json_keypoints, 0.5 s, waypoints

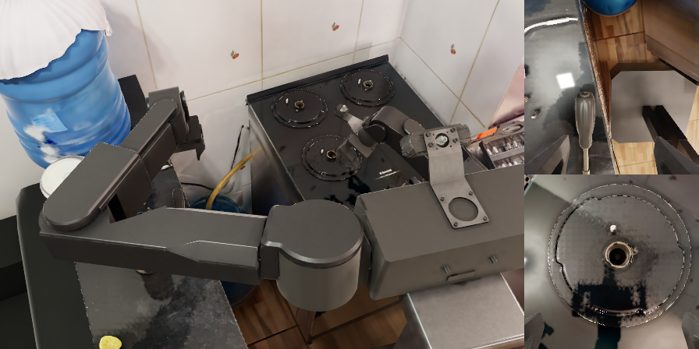R 491 -70 80, 34 28 -90, 64 -76 1, 99. L 413 361 259, 2 -6 -100, -2 -100 6, 60. Camera -345 353 1148, 60 -13 -79, -22 -97 -1
{"right": {"points": [450.0, -102.8, 187.9, 452.4, -24.1, 79.6, 529.2, -115.1, 80.5]}, "left": {"points": [409.7, 368.5, 379.0, 411.8, 321.0, 261.8, 413.6, 400.5, 256.7]}}

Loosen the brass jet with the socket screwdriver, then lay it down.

{"right": {"points": [449.2, -98.9, 189.7, 451.0, -19.7, 81.7, 528.8, -109.9, 82.6]}, "left": {"points": [379.7, 382.8, 370.6, 376.4, 340.5, 251.4, 379.7, 420.6, 249.9]}}
